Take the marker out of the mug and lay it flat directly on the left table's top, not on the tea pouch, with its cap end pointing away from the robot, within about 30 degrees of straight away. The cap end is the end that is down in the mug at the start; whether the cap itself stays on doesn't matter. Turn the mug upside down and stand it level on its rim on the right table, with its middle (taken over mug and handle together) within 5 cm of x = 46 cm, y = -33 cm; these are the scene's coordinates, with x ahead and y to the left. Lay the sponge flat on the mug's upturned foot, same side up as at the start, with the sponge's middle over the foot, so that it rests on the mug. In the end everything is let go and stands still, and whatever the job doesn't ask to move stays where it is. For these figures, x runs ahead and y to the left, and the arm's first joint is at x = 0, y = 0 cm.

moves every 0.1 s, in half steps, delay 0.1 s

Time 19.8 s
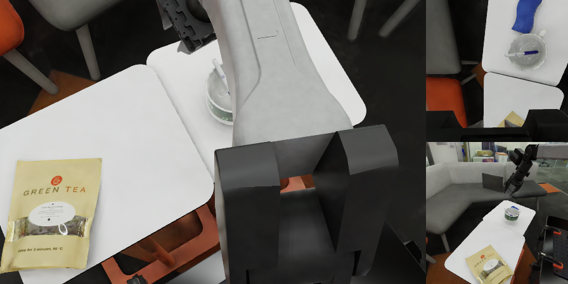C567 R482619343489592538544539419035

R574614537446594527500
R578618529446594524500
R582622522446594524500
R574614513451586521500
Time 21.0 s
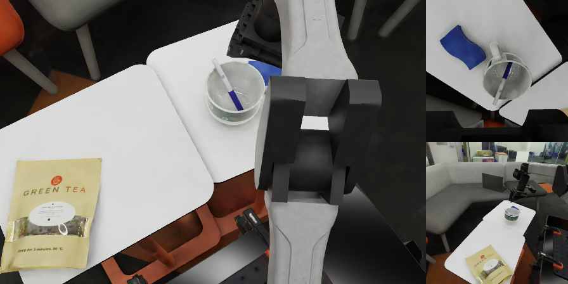C567 R504644358490599510460506409035

R498528482489502502500
R498516489494500502500
hold
R501490504
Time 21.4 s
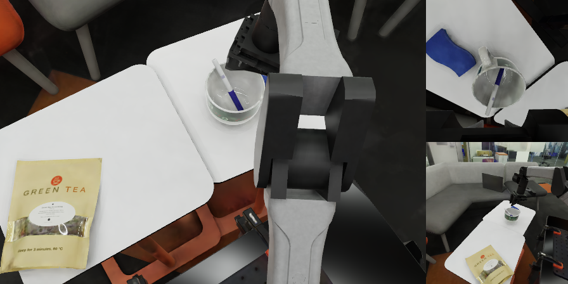C567 R504650355489599503459498409035

R501490504
R501490504
R501492504
R501492504
R501492504
R501490504
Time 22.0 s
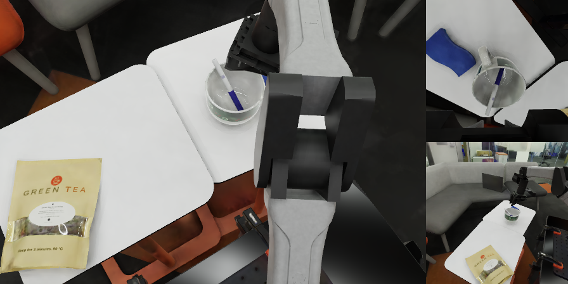C567 R504650355488599504459498409035

R501490504
R501490504
R501490504
R501490502
R502490503
R499490503
R501490502
R501492502
R498514501502496499500
R498538501502492499500
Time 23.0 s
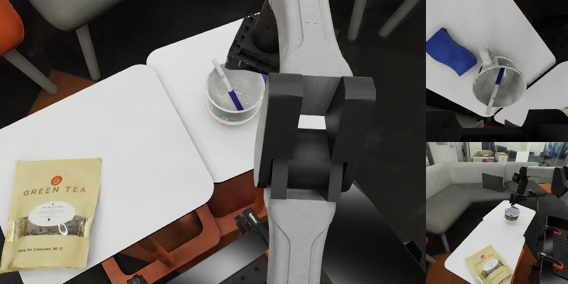C567 R504649355488599505459499409035

R496570498500488500500
R495594496497486499500
R493600497497488499500
R490606500497490499500
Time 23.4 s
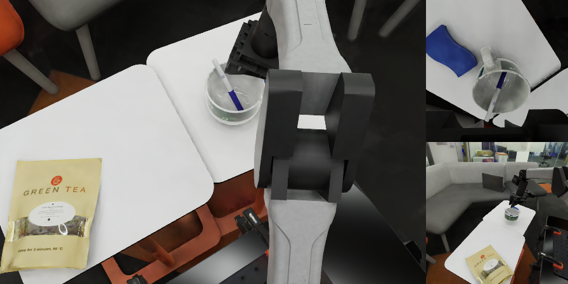C567 R504654355488599506463502407035

R491612494493494500500
R492614488488496501500
R493596486488498501500
R493576483488498501500
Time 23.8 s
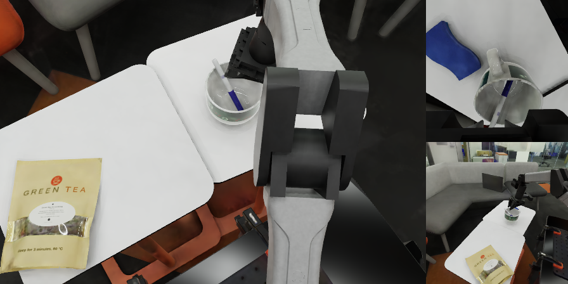C567 R504661357489599509466504406035

R492562481488498501500
R492558481488498501500
R491558480488498501500
R493558478488500501500
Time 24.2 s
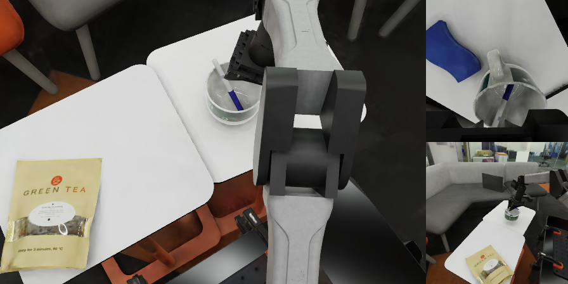C567 R504663358489599509466505406035

R493554478488500501500
R493538483491500501500
R496518493
hold
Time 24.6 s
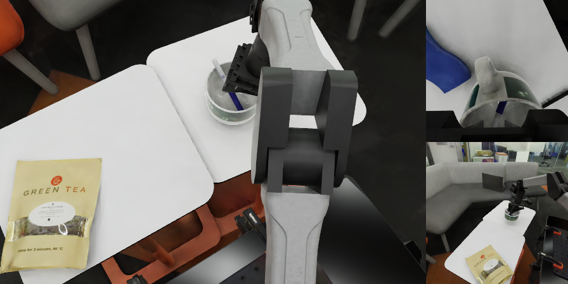C567 R503671354488599503467499406035

R502490506
R501490504
R501492502
R501492502
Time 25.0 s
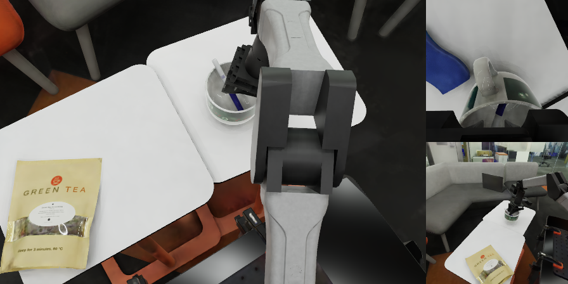C567 R503671355488599504467499406035

R501490502
R501488504
R501488504
R501488504
R502488503
R501490504
R501490504
R502490503
R502490503
R502490503
R502490503
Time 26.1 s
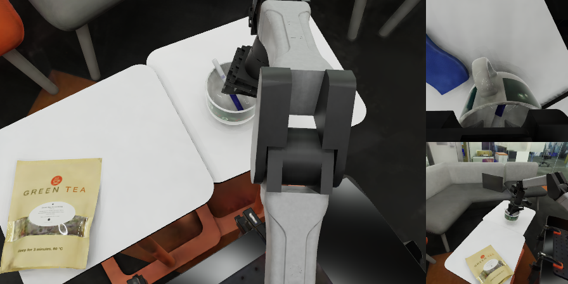C567 R503671354488599503466499406035

R501492502
R501496502
hold
hold
